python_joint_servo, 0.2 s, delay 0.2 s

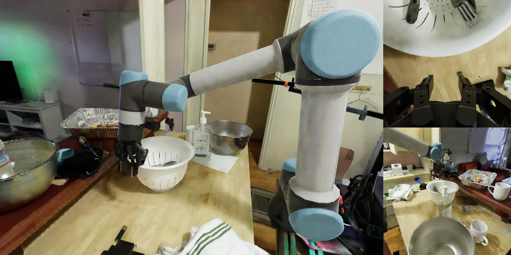R joints -182 -81 103 -115 -81 107, 551 152 168, 6 16 -99, -94 33 0, 40. Camera 247 613 529, 20 -91 -37, -97 -23 4
arm.servo_j([-3.181, -1.410, 1.790, -2.001, -1.409, 1.875])
arm.gripper.move(0.040)

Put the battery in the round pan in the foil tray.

arm.servo_j([-2.990, -1.237, 1.844, -2.191, -1.400, 1.645])
